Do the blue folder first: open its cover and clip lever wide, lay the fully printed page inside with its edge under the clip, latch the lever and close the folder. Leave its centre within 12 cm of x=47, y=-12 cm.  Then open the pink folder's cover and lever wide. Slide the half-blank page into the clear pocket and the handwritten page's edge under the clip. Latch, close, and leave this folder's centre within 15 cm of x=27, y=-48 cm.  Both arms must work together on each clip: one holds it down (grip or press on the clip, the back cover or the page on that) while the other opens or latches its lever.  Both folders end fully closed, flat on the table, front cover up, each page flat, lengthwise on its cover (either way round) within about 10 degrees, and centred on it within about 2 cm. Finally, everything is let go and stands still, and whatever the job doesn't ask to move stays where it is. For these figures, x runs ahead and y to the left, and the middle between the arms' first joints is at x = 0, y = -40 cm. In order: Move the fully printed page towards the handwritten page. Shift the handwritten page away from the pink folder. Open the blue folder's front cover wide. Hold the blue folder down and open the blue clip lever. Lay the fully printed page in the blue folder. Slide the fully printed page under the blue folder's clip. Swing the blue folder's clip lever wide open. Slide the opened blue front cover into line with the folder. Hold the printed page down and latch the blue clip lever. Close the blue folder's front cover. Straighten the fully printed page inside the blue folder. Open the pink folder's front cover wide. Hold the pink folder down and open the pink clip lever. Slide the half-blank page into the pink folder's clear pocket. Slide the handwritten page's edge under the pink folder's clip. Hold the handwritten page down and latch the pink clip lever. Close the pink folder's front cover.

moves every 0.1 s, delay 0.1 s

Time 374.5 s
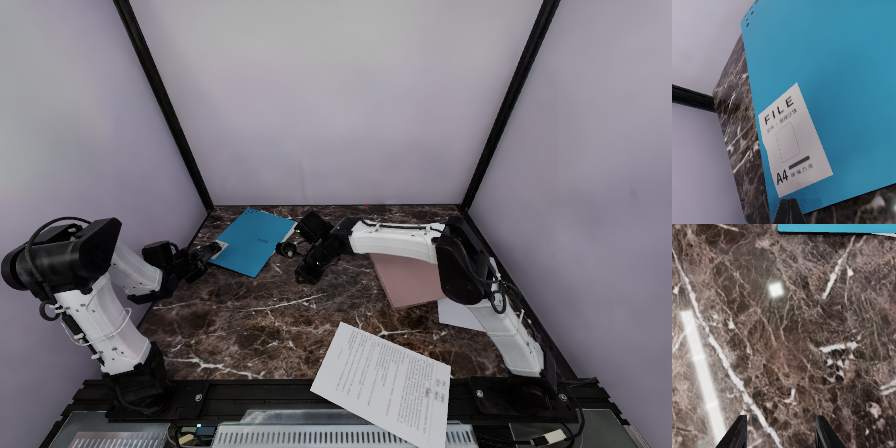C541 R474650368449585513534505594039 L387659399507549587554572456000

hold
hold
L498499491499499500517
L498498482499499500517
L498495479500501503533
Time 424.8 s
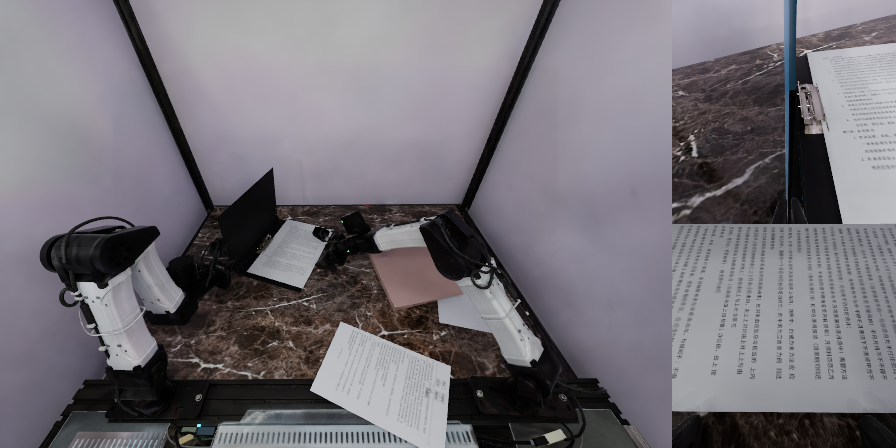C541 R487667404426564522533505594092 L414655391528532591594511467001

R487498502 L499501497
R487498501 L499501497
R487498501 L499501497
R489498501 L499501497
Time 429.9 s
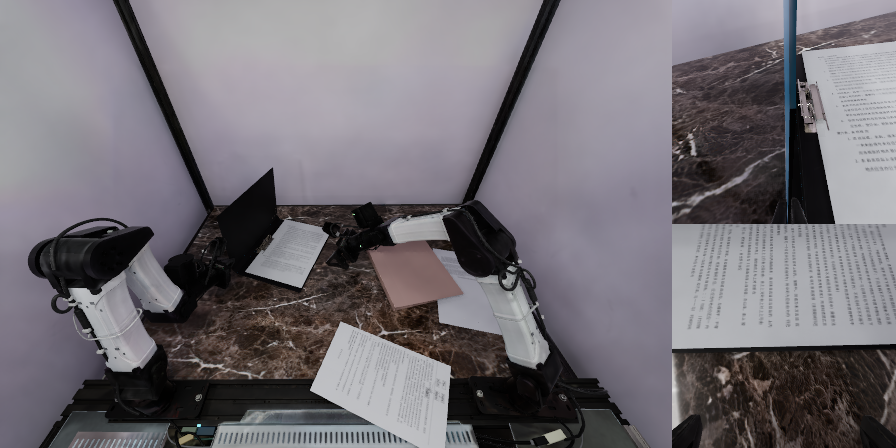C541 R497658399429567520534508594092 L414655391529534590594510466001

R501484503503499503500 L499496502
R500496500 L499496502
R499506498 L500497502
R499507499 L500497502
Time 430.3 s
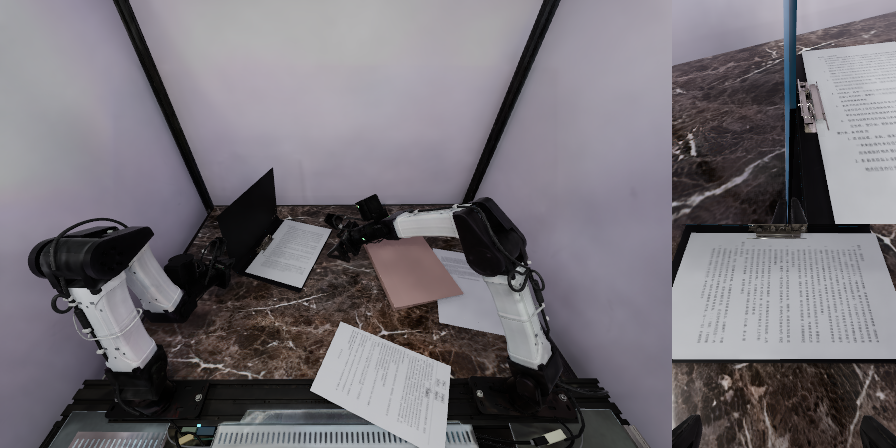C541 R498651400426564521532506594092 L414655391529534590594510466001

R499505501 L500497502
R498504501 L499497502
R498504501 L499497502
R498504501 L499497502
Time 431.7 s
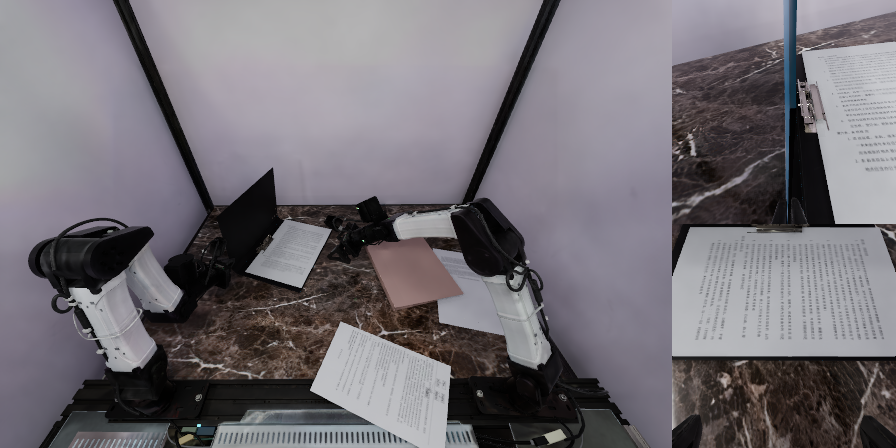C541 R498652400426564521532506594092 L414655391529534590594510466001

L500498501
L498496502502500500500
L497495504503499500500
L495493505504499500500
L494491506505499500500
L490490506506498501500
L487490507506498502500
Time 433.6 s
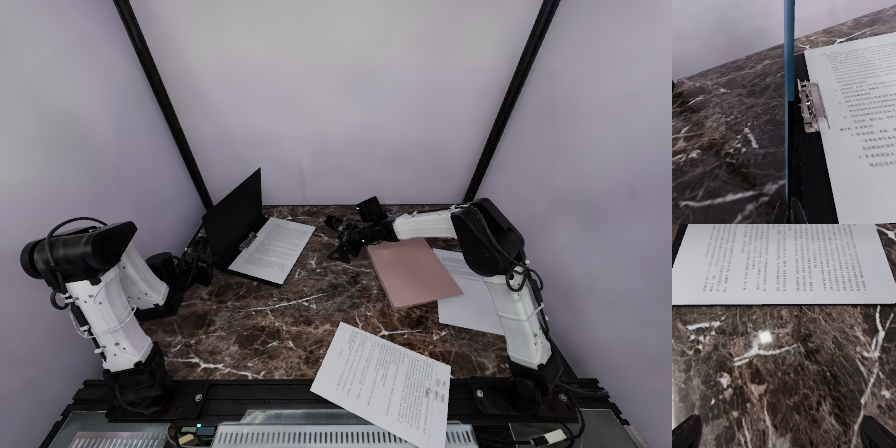C541 R498652400426564521532506594092 L398655395525532591593520468001

L468488510508496512500
L468488510508496512500
L475488509507496510500
L477488508507497510500
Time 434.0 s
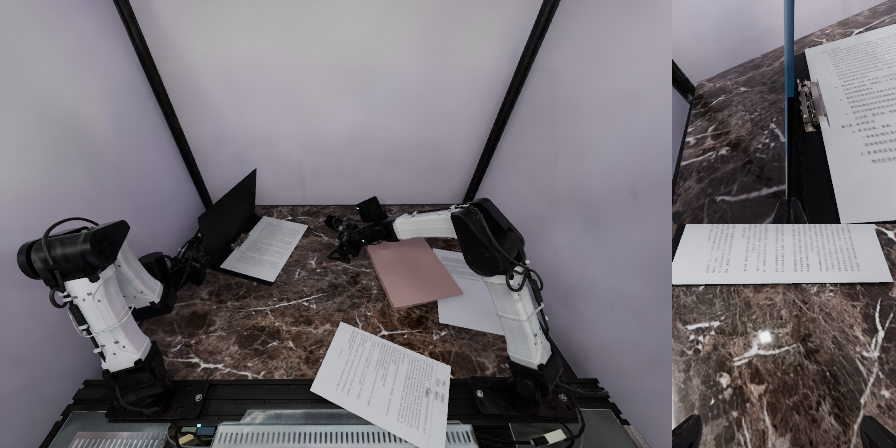C541 R498652400426564521532506594092 L391655396521531593591528470001

L479488508507497510500
L480488507507497509500
L479488507507496509500
L480488507507496508500
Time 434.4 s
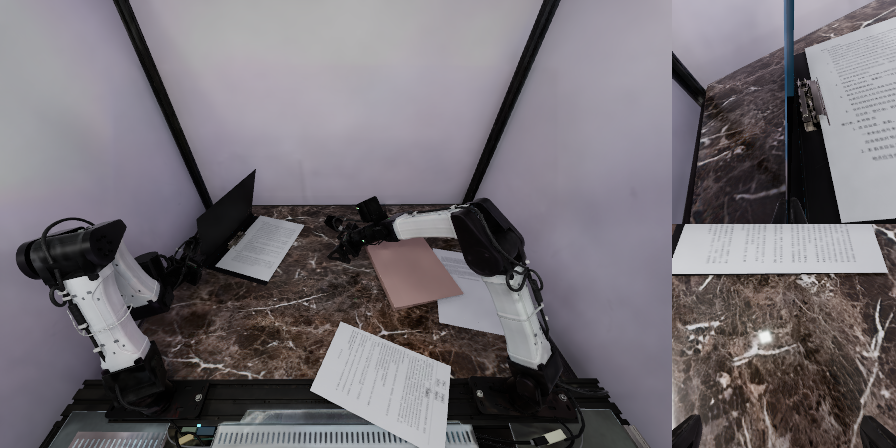C541 R498652400426564521532506594092 L388655397520531593589534470001

L479488507507495509500
L480488507506495508500
L480488507506495509500
L479488507507495510500
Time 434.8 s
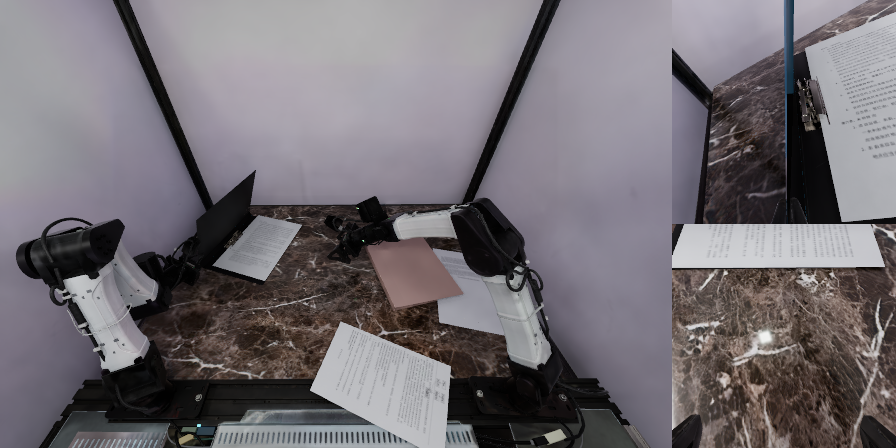C541 R498652400426564521532506594092 L385655397519530593587538470001

L480488507507495509500
L483488506506495507500
L485488505506494506500
L486488505505494505500
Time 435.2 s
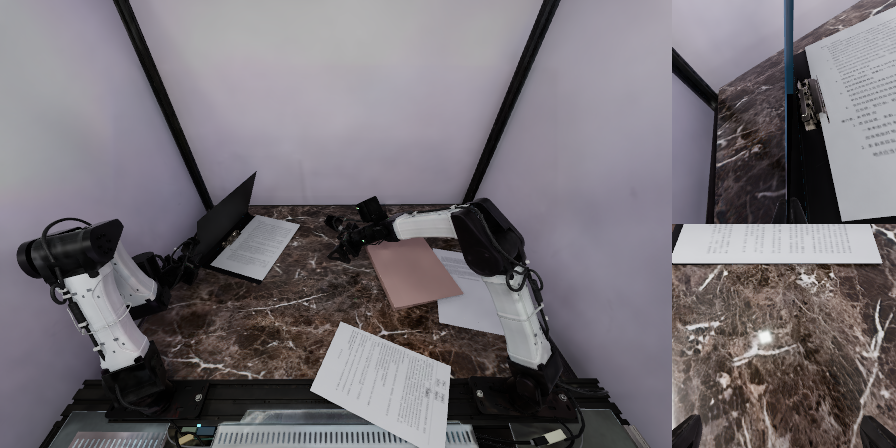C541 R498652400426564521532506594092 L384655398518530594586542470001

L486488505505494505500
L486488504505494504500
L487488504505495504500
L488488504505495504500
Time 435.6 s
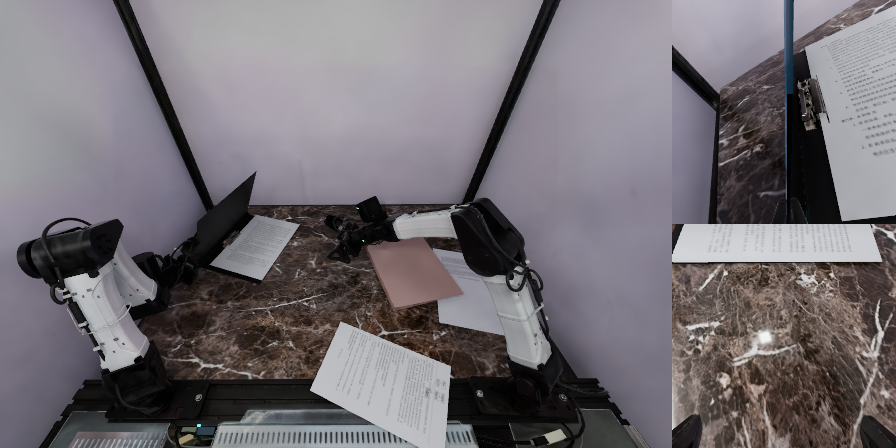C541 R498652400426564521532506594092 L383655398517530594586543471001

L493489504505497503500
L498489504505500502500
L501490504504501501500
L503491503504502501500
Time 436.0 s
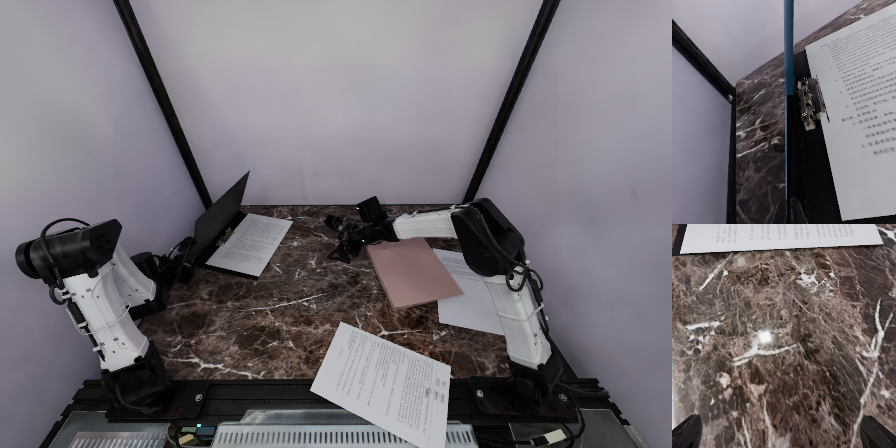C541 R498652400426564521532506594092 L379655398511529595586546476001

L503492503503502501500
L503493503503502500500
L503495502
L503496501
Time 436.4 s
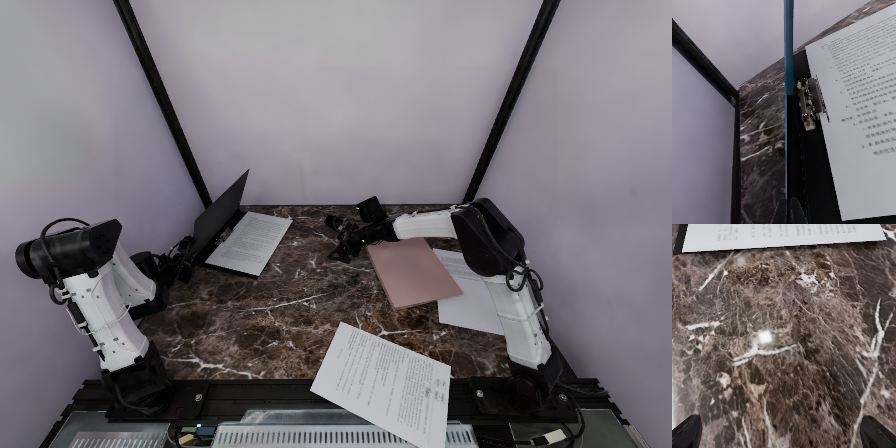C541 R498652400426564521532506594092 L379653399511527596585547477001

L504498500
L503499500
L503500500
L503500500
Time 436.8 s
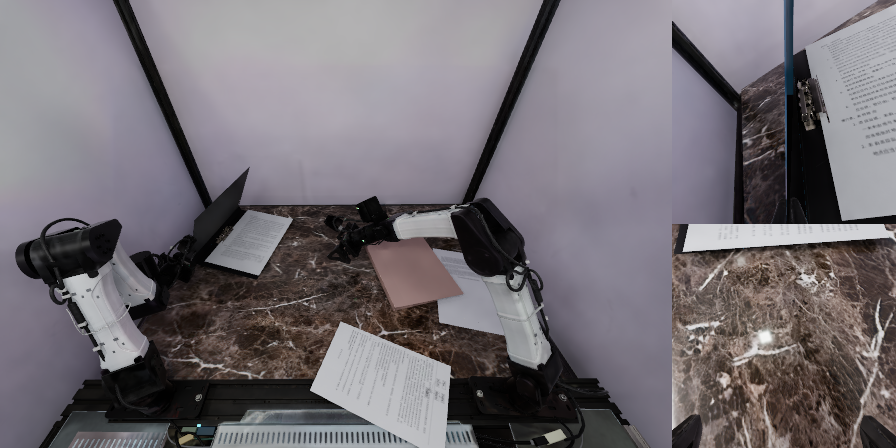C541 R498652400426564521532506594092 L379652399511526596585547477001

L502500499
hold
hold
hold
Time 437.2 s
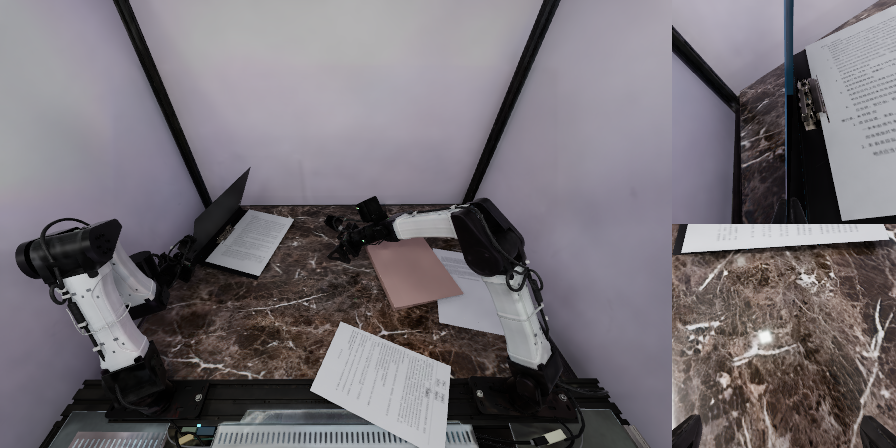C541 R498652400426564521532506594092 L380652399512526596585547476001

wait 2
R514501496497504497500 L501504499499500501500
R529502492494508495500 L502507499498500502500
R537502488492510493500 L502509499497500503500
R547502486490512492500 L502512498497499504500
R550502487489513492500 L502515498496499506500
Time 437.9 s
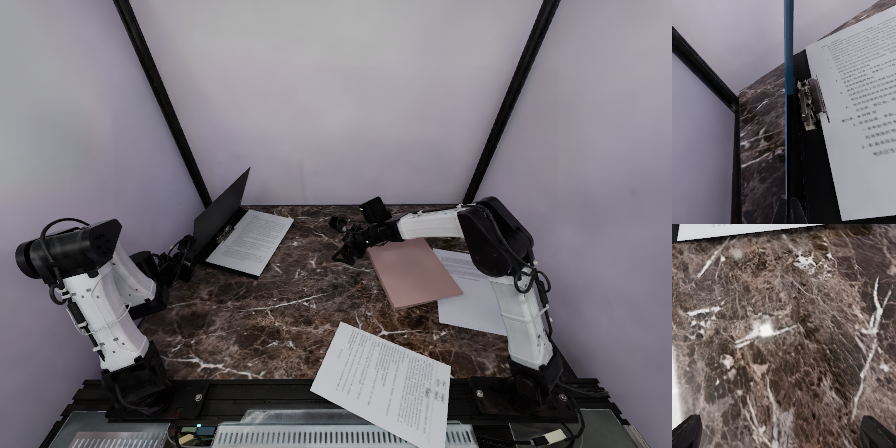C541 R503652398430568522537509592092 L380652399513526596585547476001

R548507486489513492500 L502517498496499506500
R550510483487513491493 L503518497496499508514
R550511481486513491493 L503519496497499510506
R548510481487512491500 L502517496498498512500
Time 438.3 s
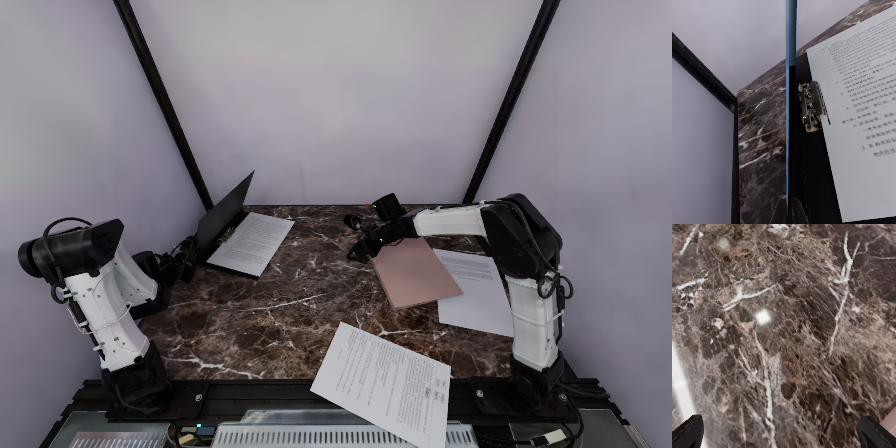C541 R516651395437574524549513586087 L381653399513526596583550476006

R550509480486513491500 L501519495496500512500
R551509479486513491500 L500519493493502513506
R548510478486512492500 L500520492492503512506
R550511477485513492493 L501521492490505512509
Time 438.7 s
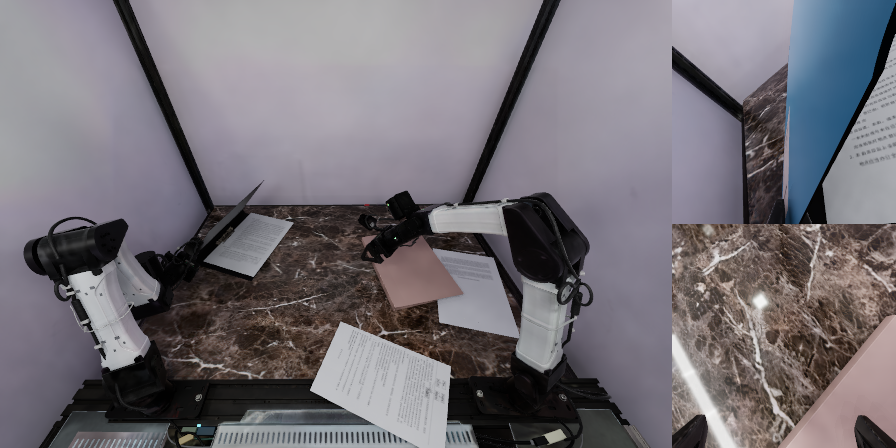C541 R529650392445580524560518578085 L382653400512525596577559475007

R551511476485513492493 L503519493489506512505
R549511476485512492495 L504516495490507511500
R550511475484512492500 L503514496490507512505
R550511474483512492500 L502515497490507512505
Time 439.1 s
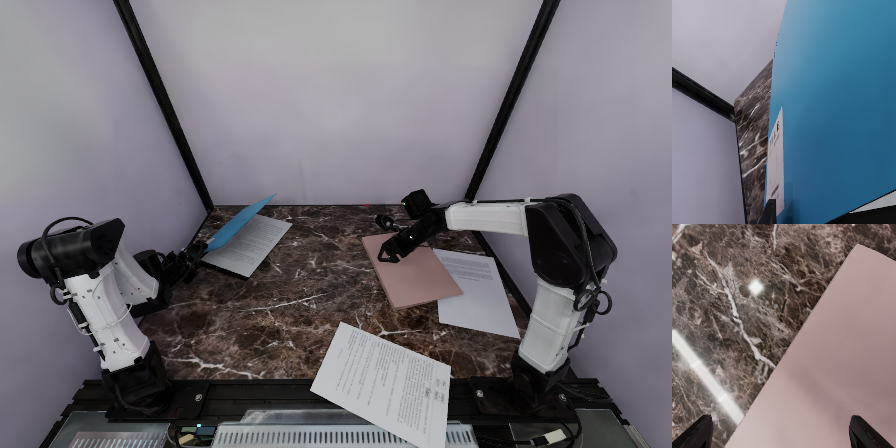C541 R542649389452585522570522568079 L383654399515530594569565468014

R548513473483511492500 L502517495489506511500
R550514471483511492492 L503517495489506512508
R550513470482511492492 L503518495489506512507
R548513470483511493495 L503517495490506512505
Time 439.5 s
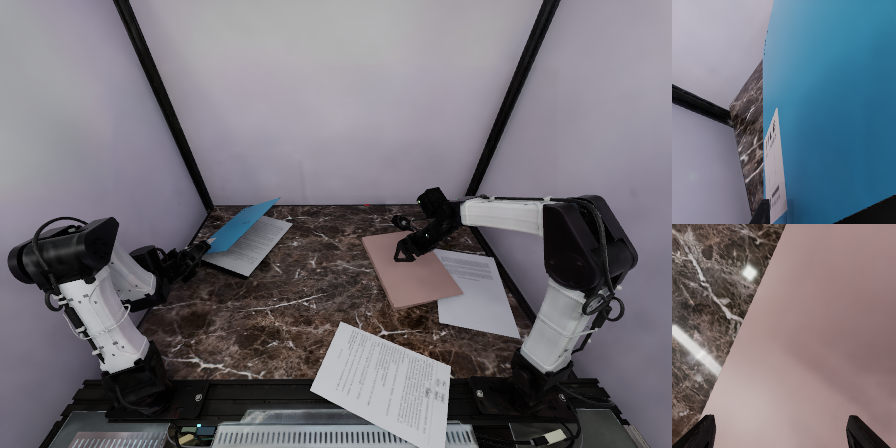C541 R556648385459589518578525557073 L384655400516536592560570462022

R549513470482511493500 L503517496490505513509
R548514469482511494500 L503516496491504514509
R545514469482510494500 L503515496491504514506
R546516468481510495493 L503514497492503514511
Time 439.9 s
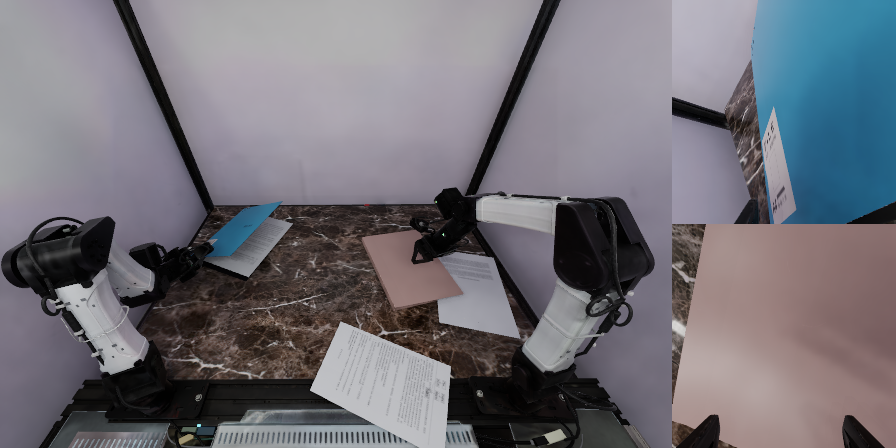C541 R569649382465593512586527544071 L385656400517541590551574456033

R546517467481510495493 L501514497493502515511
R545518467481509496495 L501513497494501515507
R545521467481508496495 L501512497495500516511
R543523465480507496500 L500511497496499516511
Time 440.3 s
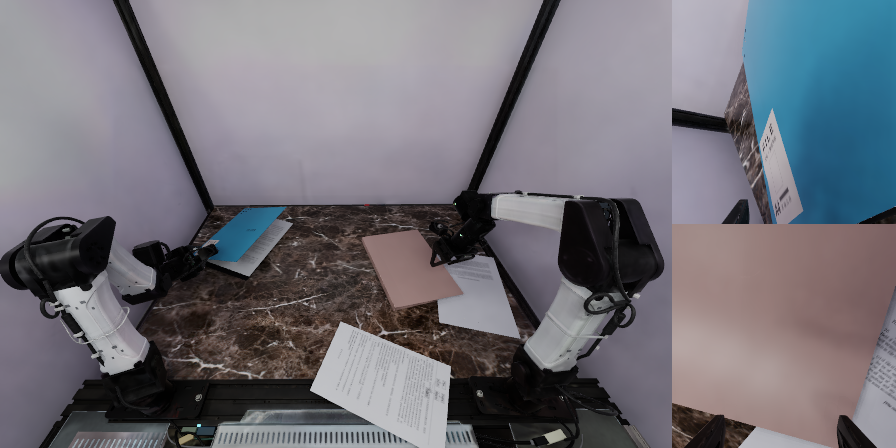C541 R583650378469595506592528528063 L386656400515544589541579454045

R541525465480507496500 L500510497497499516508
R527524469482504497500 L500510496498499517512
R513522473485500499500 L500508496499498519512
R503519477488498500500 L501507495500498521520
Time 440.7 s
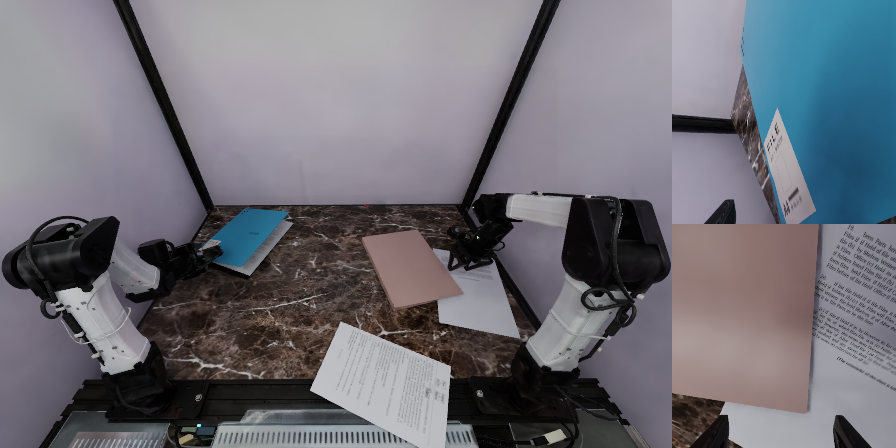C541 R595652374472596500595528517060 L387656401510545589530584455061

R500516479490497500500 L501507493501498522513
R499516480490497500500 L499509488500498518511
R499516480490497500500 L497509485499497514500
R499515482491498500500 L496511481497497510500
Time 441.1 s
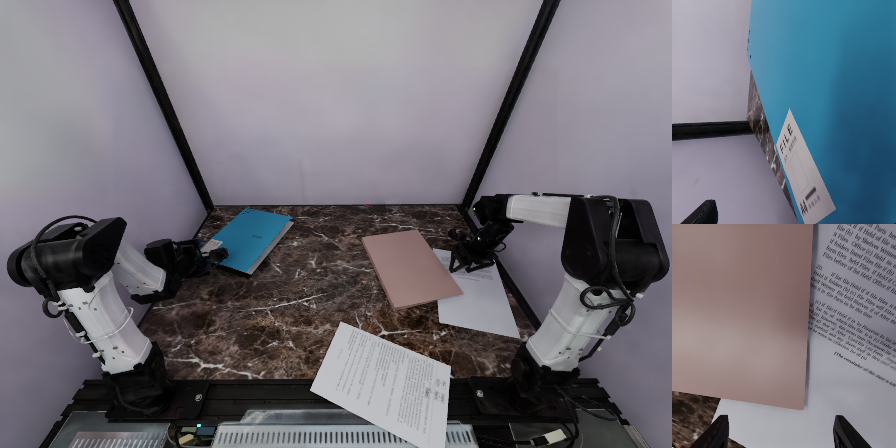C541 R595653373472596498595528517060 L388655401504542591516589458079

R500510487494499500500 L497511479496497507500
R500504493 L498509478496498506500
L498508478497498505500
L498504475496498504500
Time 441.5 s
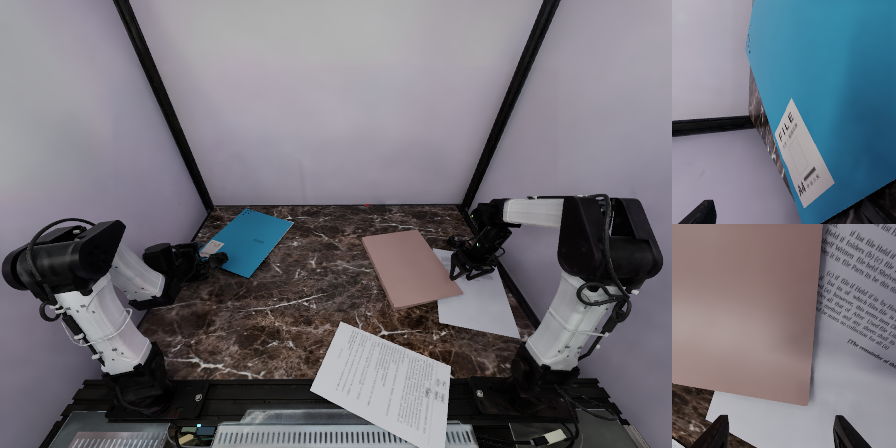C541 R595657369472596491594529516060 L388654398501541591513591459080

R500498502 L498504471495498503500
R500498502 L499498472493499503500
R500498502 L497497475491498502500
R500498501 L497503478489498501500
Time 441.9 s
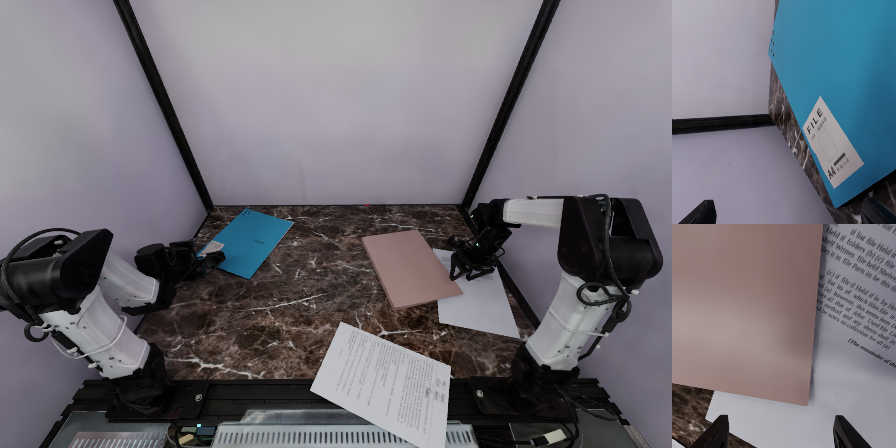C541 R595657369472596491594529516060 L389645394500534594511594466080

R500498501 L497513480486498500500
R500498501 L497523482484499500500
R500499501 L497526484484499500500
R500499501 L496522487486499500500
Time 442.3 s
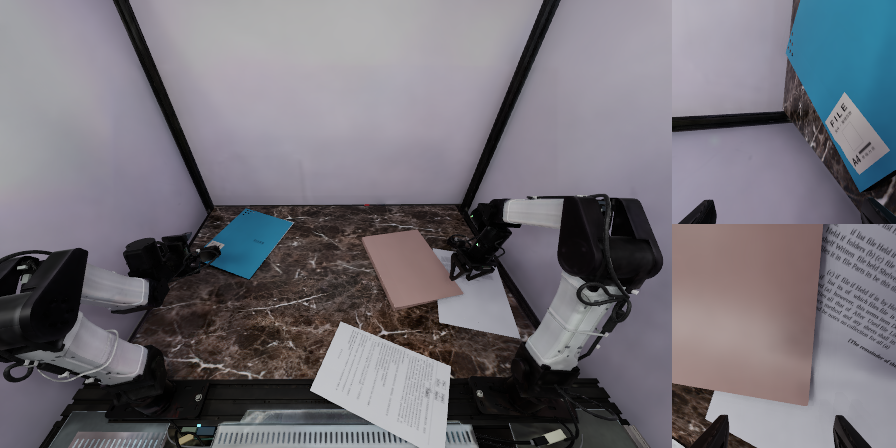C541 R595657369472596491594529516060 L389639392500534594510594467080

R500499501 L497517490488499501500
R500499501 L496514492489499501500
L496513492490498501500
L496513492490498501500
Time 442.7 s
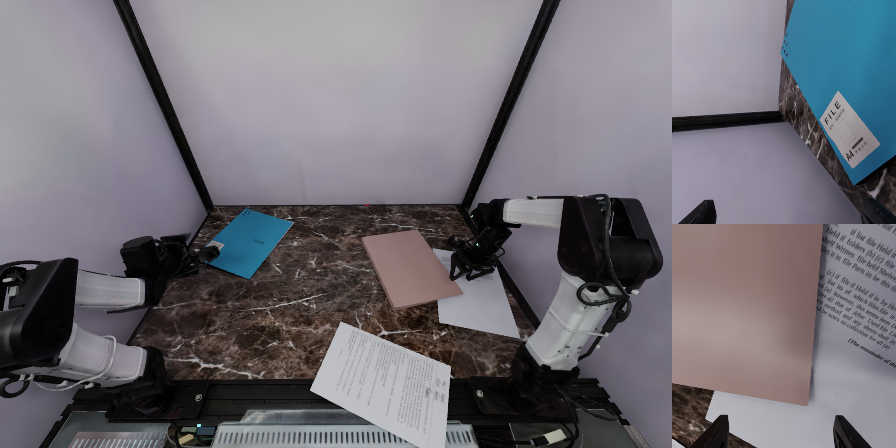C541 R595657369472596491594529516060 L389637390500536593511593464080

L495516493490498501500
L495518494490498501500
L495520494491498501500
L495521494491498501500
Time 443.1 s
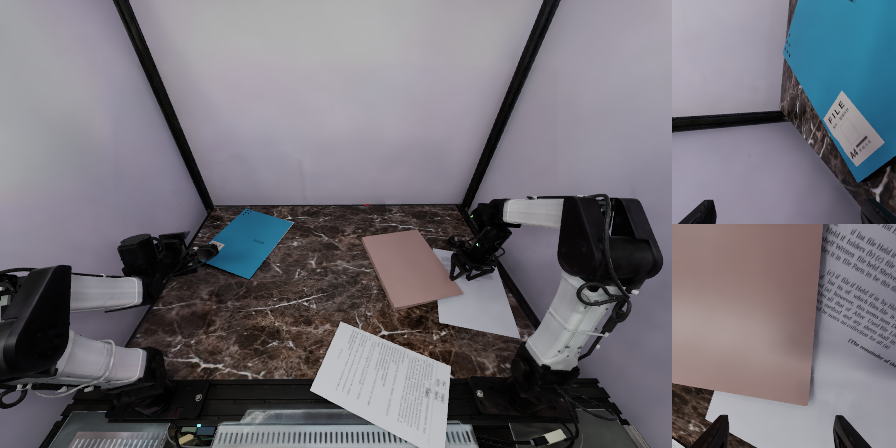C541 R595657369472596491594529516060 L389636390500537593511592463080

L495520494491498501500
L495520494491498501500
L495519495492498501500
L495515496494498501500
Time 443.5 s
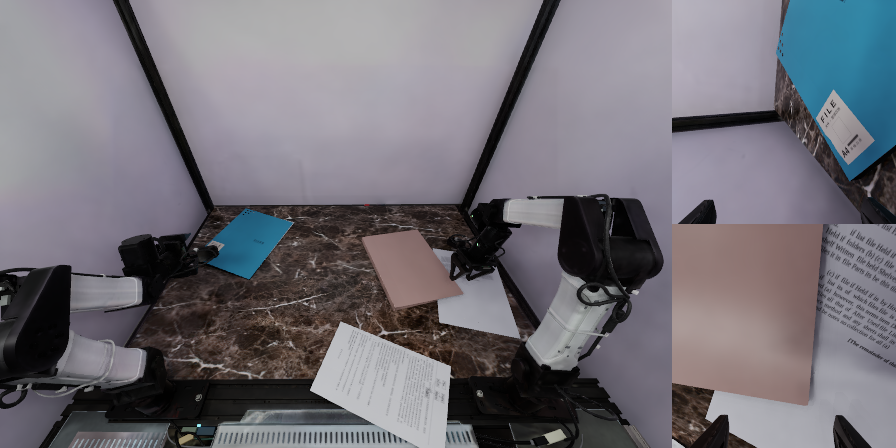C541 R595656369472596491594529516060 L389638389501540592511591460080

L496510498496499501500
L497505499
hold
hold
